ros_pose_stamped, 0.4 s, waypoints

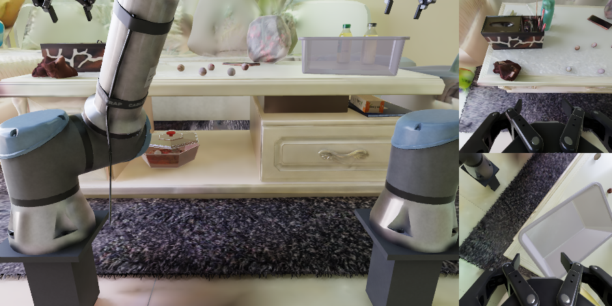R 499 -506 170, 14 14 -98, 77 61 20, 88. L 375 415 160, 46 -3 -89, 1 -100 4, 88. Camera -559 3 121, 94 0 -34, 0 -100 -1
right_pose: {position: {x: 0.4994, y: -0.5058, z: 0.1696}, orientation: {x: 0.430, y: 0.897, z: 0.095, w: 0.032}}
right_gripper: {position: 0.0876}
left_pose: {position: {x: 0.3747, y: 0.4148, z: 0.1602}, orientation: {x: 0.971, y: 0.010, z: 0.237, w: 0.016}}
left_gripper: {position: 0.0876}

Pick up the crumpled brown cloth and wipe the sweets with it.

right_pose: {position: {x: 0.5314, y: -0.5506, z: 0.1485}, orientation: {x: 0.159, y: 0.979, z: 0.124, w: 0.020}}
left_pose: {position: {x: 0.3776, y: 0.4180, z: 0.1603}, orientation: {x: 0.972, y: 0.021, z: 0.235, w: 0.019}}
